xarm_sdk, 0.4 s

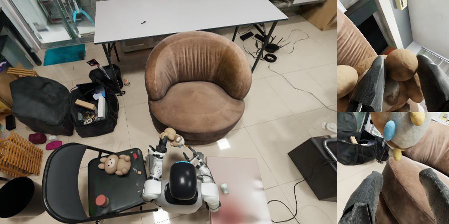R 281 -50 520, 73 68 6, 60 -68 42, 40. L 319 104 640, 81 -22 54, -57 -45 69, 27. Camera -171 46 1637, 56 3 -82, 5 -100 -1
right.set_servo_cartesian([281.0, -50.0, 519.6, 82.0, -64.7, 139.9])
right.set_gripper_position(458)
left.set_servo_cartesian([318.9, 104.3, 640.2, 51.8, -29.2, 96.1])
left.set_gripper_position(314)

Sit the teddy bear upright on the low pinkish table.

right.set_servo_cartesian([300.4, -28.5, 523.3, 83.5, -64.8, 139.6])
right.set_gripper_position(450)
left.set_servo_cartesian([318.9, 104.1, 640.3, 51.7, -29.2, 96.1])
left.set_gripper_position(0)
